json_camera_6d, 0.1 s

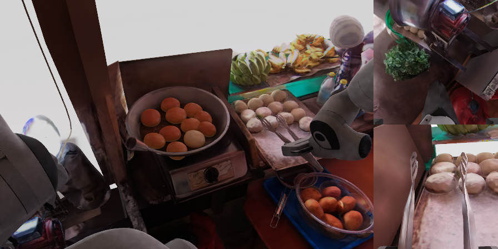R 395 68 1191, -43 1 90, 88 -24 42, 55. L -307 195 640, 1 74 68, 50 -59 64, 78. Camera 983, 0 -74 -67
{"right": {"position": [0.395, 0.068, 1.191], "rotation": [-0.222, -0.971, -0.090, 0.877, -0.239, 0.416], "gripper": 0.055}, "left": {"position": [-0.307, 0.195, 0.640], "rotation": [-0.868, -0.333, 0.370, 0.497, -0.588, 0.638], "gripper": 0.078}}

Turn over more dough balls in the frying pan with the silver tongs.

{"right": {"position": [0.390, 0.081, 1.233], "rotation": [-0.234, -0.962, -0.141, 0.874, -0.272, 0.403], "gripper": 0.054}, "left": {"position": [-0.307, 0.195, 0.640], "rotation": [-0.868, -0.332, 0.369, 0.497, -0.588, 0.638], "gripper": 0.078}}
